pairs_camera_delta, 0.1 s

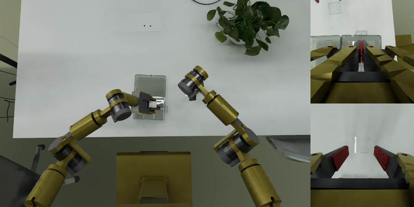R 174 -70 1334, 1 13 99, 11 99 -13, 60. L 10 22 1291, 47 15 87, -5 99 -14, 1. Camera 1356, 0 -14 -99

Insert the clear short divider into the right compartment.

R: position x=+0 y=+0 z=+0 grip=+1 | L: position x=+0 y=+0 z=+3 rotation rx=+0.0 ry=+0.4 rz=+0.0 grip=-1
